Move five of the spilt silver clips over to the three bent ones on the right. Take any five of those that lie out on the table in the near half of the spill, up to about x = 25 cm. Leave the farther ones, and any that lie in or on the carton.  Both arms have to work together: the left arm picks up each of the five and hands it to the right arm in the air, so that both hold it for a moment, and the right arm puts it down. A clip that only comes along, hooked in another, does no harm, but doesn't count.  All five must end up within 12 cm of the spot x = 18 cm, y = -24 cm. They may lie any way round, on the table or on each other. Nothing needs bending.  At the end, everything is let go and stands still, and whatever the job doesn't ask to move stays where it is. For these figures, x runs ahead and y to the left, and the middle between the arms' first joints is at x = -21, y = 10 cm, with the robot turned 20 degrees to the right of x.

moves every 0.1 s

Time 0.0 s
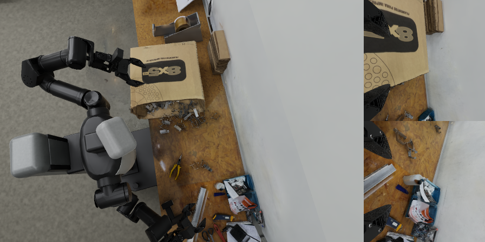C576 R528801191566557549559502419093e421795201 L451736372581559499499499400093e323711361

L501500499e501501502
L504501497499502500500e503502506
L508501493498505499500e506505513
L512502490496507498500e510509520
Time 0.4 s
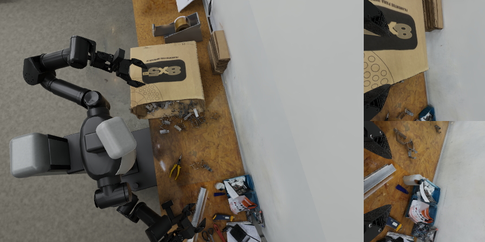C576 R528801191566557549559502419093e421795201 L453737370581558494495498400093e325712365

L516503485495508498500e514511526
L519504481495510499500e519511531
L521505477495513499500e525512535
L523507473494515499500e530513538
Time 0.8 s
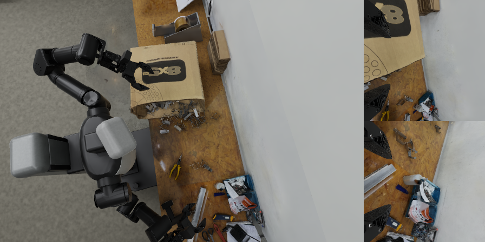C576 R528801191566557549559502419093e421795201 L461739363580556478479491403093e333717377

L525509467494516500500e536513539
L525510462495517501500e543511540
L524512458496518502500e549509538
L523515455497519503500e555507536
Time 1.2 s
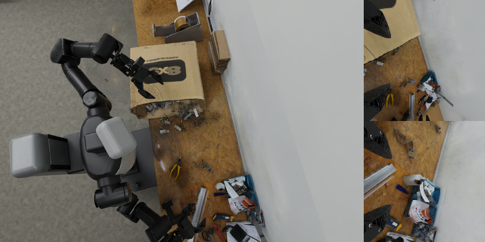C576 R528801191566557549559502419093e421795201 L471743347571555456457485411093e351721393

L520519451499521504500e561503532
L516522447501522505500e565498527
L513525446503521506500e569494521
L508529447505521507500e571490514
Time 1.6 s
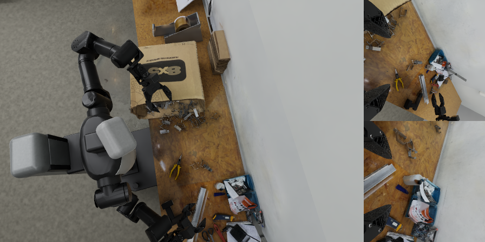C576 R528801191566557549559502419093e421795201 L478752327552561440434483427093e376720403

L504534450508521508500e571485507
L499537455510521508500e570481500
L496540460513520507500e568478493
L492543467515518507500e565475486
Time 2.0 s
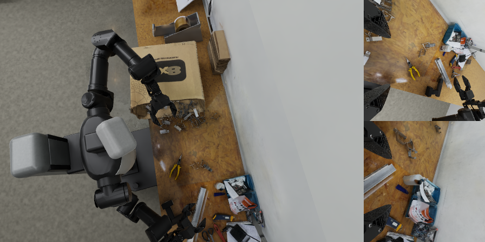C576 R528801191566557549559502419093e421795201 L478767310527574439417486446093e404712403

L490545475517518507500e561473480
L490546485518517506500e556472474
L491544494519515505500e550472470
L492542502520513504500e544473467
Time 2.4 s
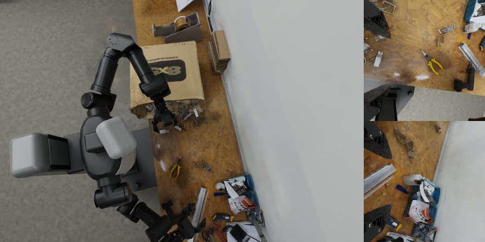C576 R528801191566557549559502419093e421795201 L475785304509589456408490462093e425701393

L494539510520512503500e539474465
L496535516520511502500e533475465
L498530520519510502500e527477465
L500525523518508501500e522480467
